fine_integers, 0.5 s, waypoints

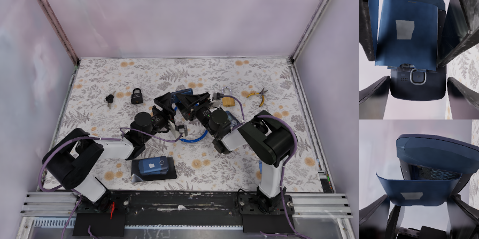R 359 14 187, 79 60 10, 7 8 -99, 58. L 356 51 178, 75 -66 -9, -15 -3 -99, 57. Camera -176 -5 950, 50 2 -86, 1 -100 -2
35876,1414,18673,-13455,6905,-7279,5793,35609,5113,17807,-9501,17894,-17265,5736

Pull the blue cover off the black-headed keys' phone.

35462,1044,17776,-13655,6823,-7449,1662,36287,5837,17745,-9935,17721,-17040,1667
